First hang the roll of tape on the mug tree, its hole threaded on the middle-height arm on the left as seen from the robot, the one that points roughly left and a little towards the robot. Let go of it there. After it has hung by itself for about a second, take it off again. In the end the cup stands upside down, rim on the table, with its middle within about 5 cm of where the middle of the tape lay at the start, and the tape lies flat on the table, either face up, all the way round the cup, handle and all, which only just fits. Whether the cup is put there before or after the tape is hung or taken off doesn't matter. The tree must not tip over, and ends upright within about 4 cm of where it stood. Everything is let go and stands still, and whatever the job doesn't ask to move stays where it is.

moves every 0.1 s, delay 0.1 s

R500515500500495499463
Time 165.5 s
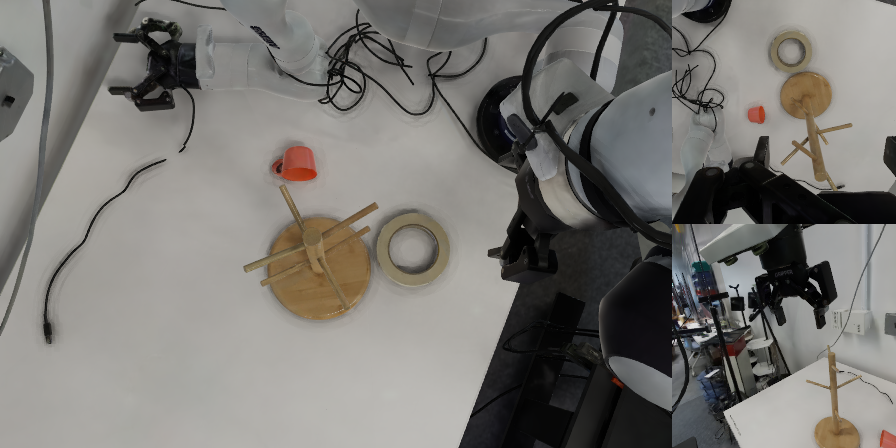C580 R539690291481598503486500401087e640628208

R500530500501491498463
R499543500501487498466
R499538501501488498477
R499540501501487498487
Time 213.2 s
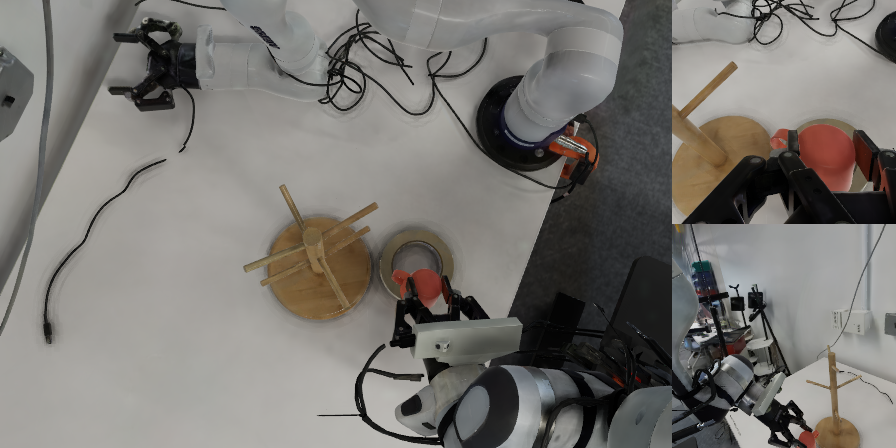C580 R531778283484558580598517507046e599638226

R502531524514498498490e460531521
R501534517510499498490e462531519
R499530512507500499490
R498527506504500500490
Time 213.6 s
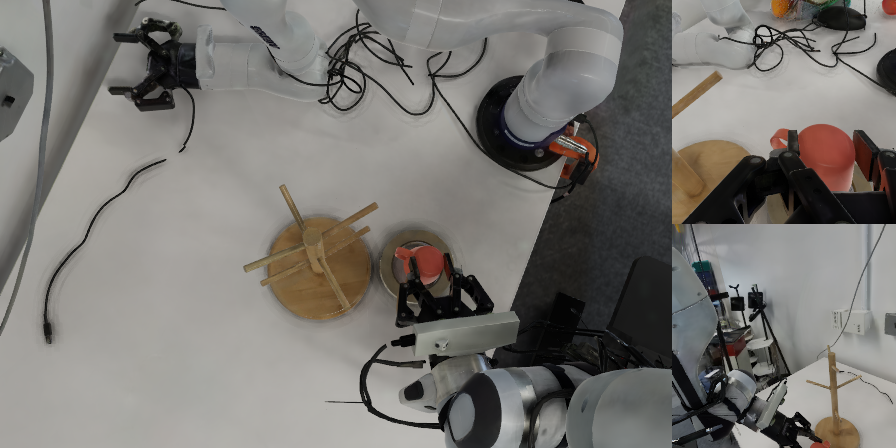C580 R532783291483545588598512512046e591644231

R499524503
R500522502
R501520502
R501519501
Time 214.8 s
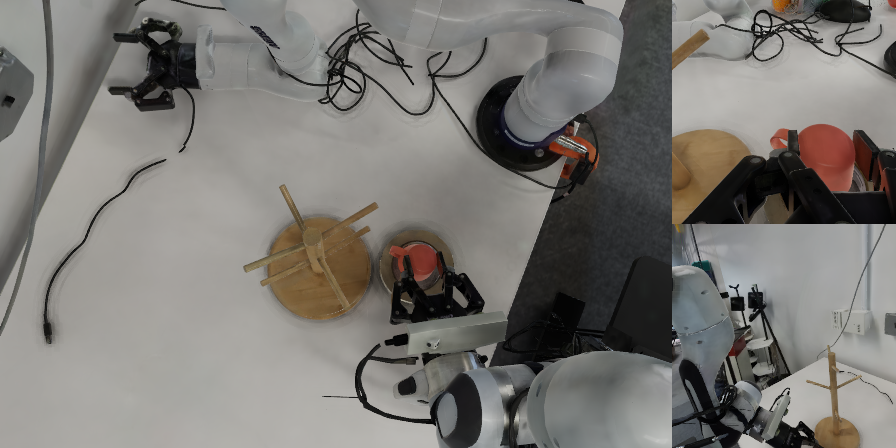C580 R531792292483543589598512513046e583652235

R502506499
R500503500
hold
hold
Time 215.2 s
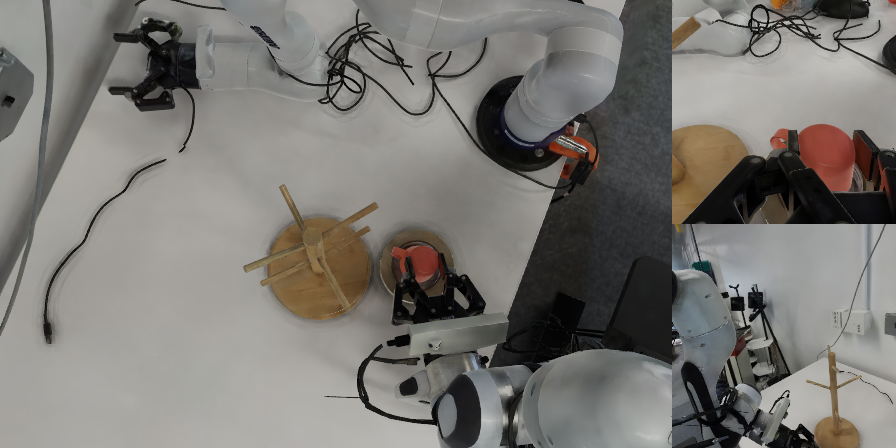C580 R532794292483543589598512513046e582653236

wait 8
R501502499
R501505499
R502508498
R502511498
R504513497
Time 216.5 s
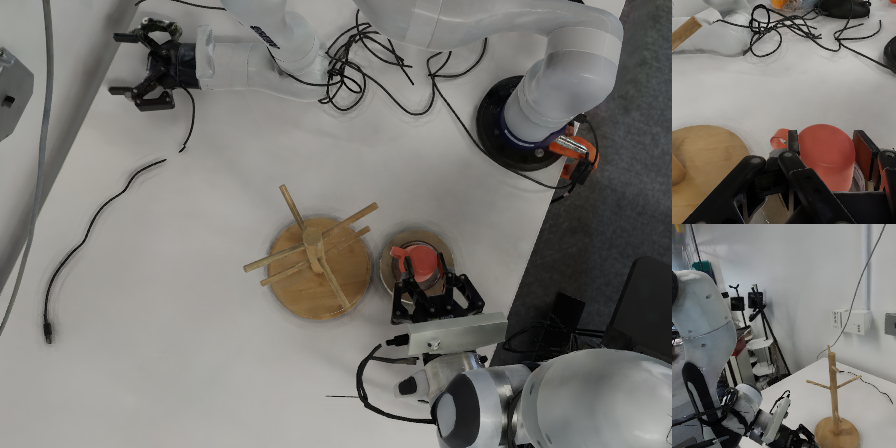C580 R532794292483543589598512513046e582653236

R505513497
R506513497
R506512497
R507511497
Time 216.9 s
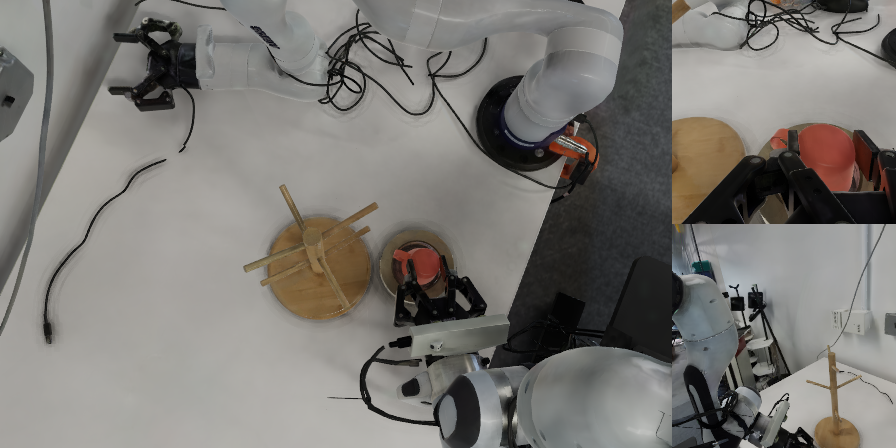C580 R533797291483543588598512513046e580655237

R507511497501500499490
R505508497
R503508497502500496490
R501508497502500492490
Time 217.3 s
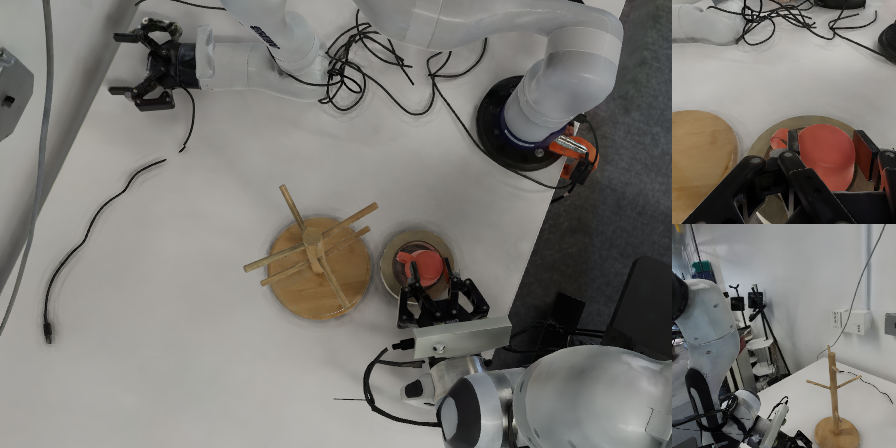C580 R535799291484543589599511513046e579657237

R500509497503500489490
R499510498503501486490
R500509499503502489490
R501508500502502492490
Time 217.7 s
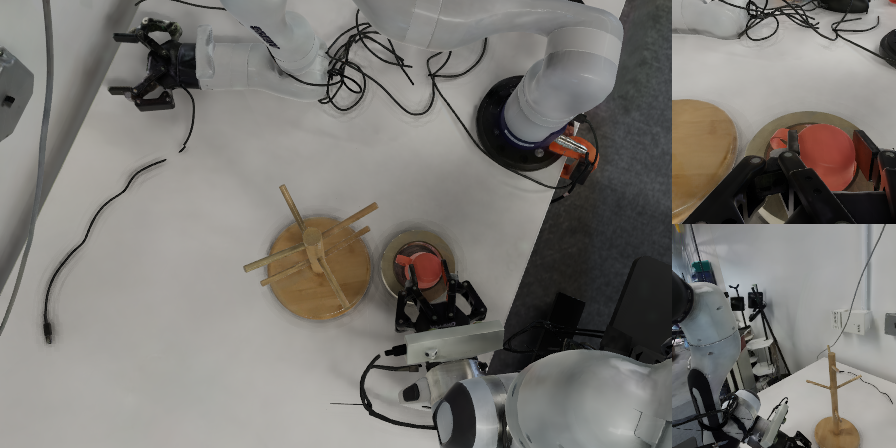C580 R534800290485542589599503515046e577658237

R503507500501502494490
R504505501501502496490
R504504501501503496490
R503503501500503497490
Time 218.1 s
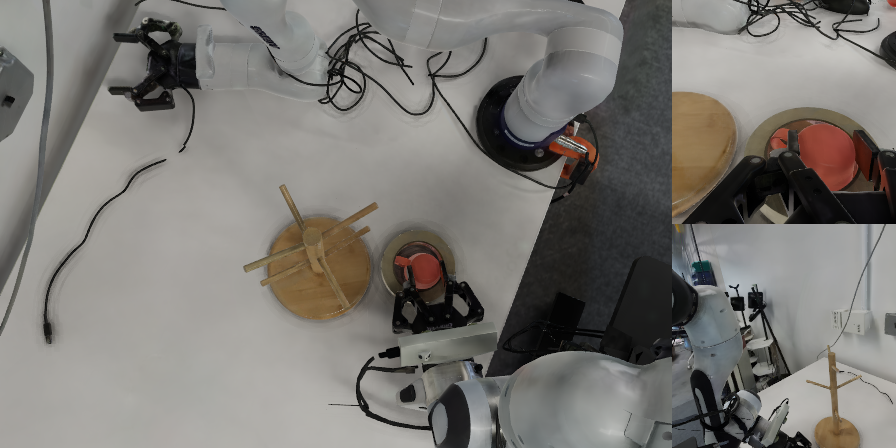C580 R534801290486542590599500515046e576659237

R502503500500502497490
R501503499
R501502499
hold
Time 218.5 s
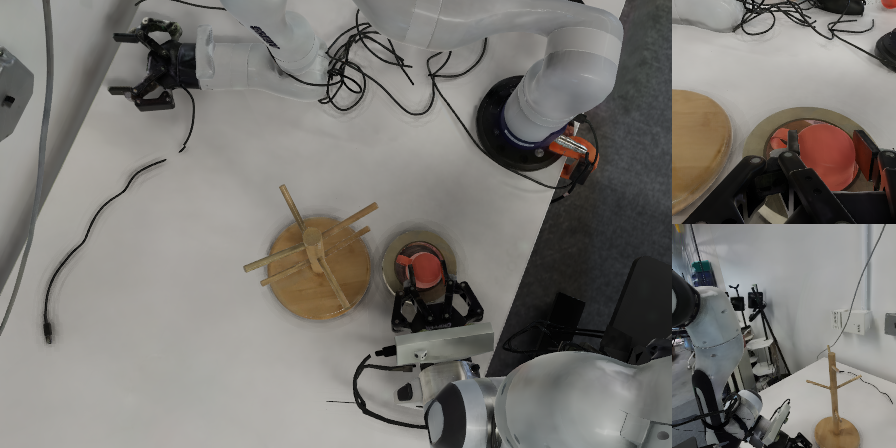C580 R534802290489542590599497513046e576660237

hold
hold
hold
R501499500500500500524
R501499500500500500524
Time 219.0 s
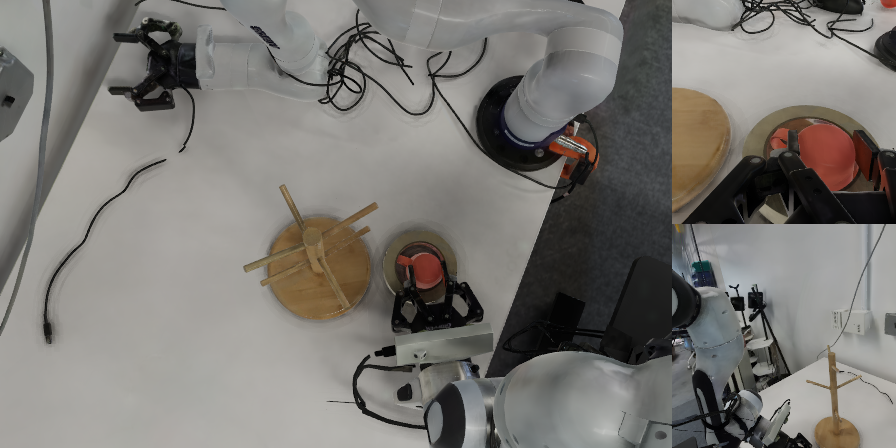C580 R534802290489542590599497513046e575660237

R501499500500500500524
R500499500500500500517
R501487492500500500507
R502475485
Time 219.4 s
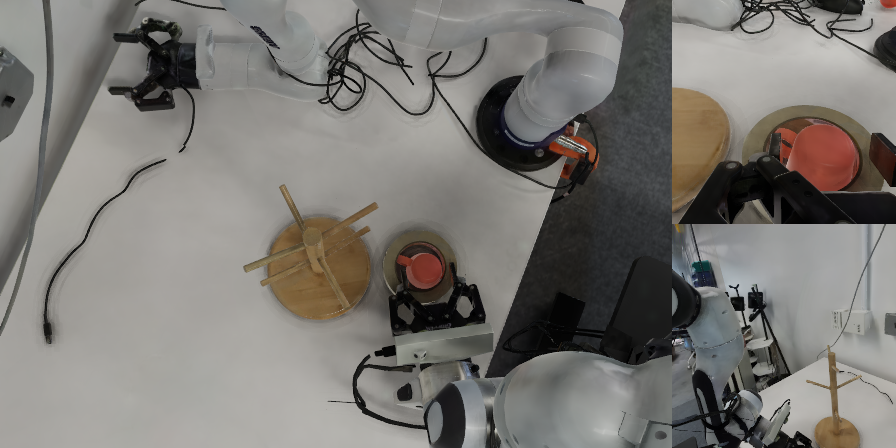C580 R534802290490542590599497513070e576660237

R503457471
R505441459
R506447466
R506459478501498501500
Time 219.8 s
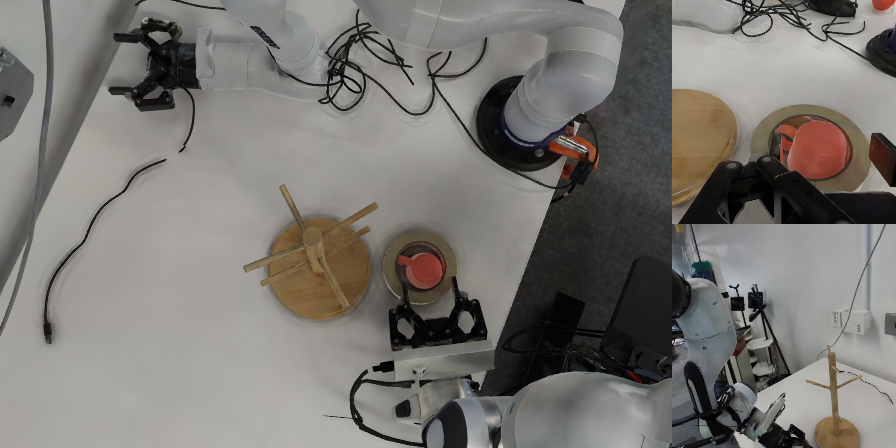C580 R534795283491543590599496511070e578655233

R507474492
R507486499
R506492501
R504494501
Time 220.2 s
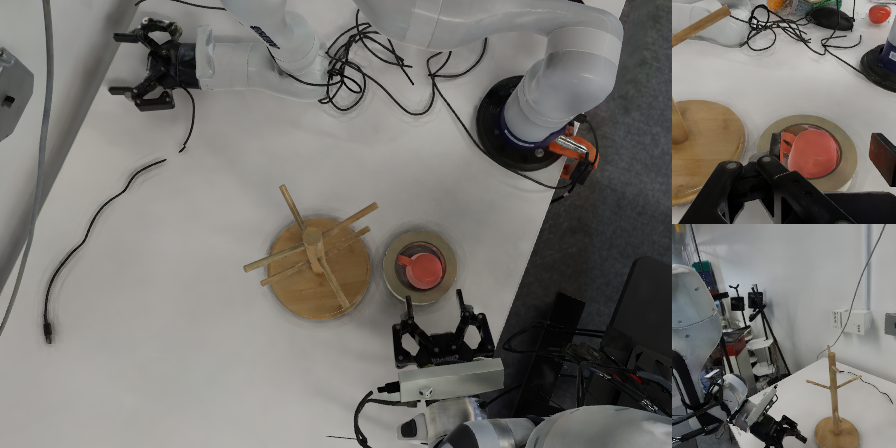C580 R535788279490542590599497513070e582649228

R503494501
R502495501
R501497501
hold
